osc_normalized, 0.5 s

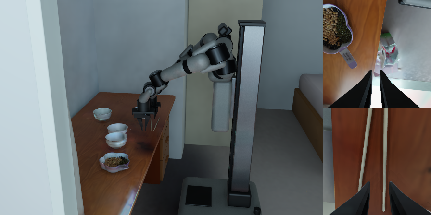R 392 -201 44, 0 -1 -100, 99 17 0, 25. L 344 346 209, 0 0 -100, -99 -14 0, 10. Camera 70 1790 845, 12 -93 -34, -99 -13 0

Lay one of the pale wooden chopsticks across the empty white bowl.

[0.012, 0.029, -0.031, 0.000, 0.003, 0.011, 0.43, 0.000, 0.000, 0.000, 0.000, 0.000, 0.000, 0.75]
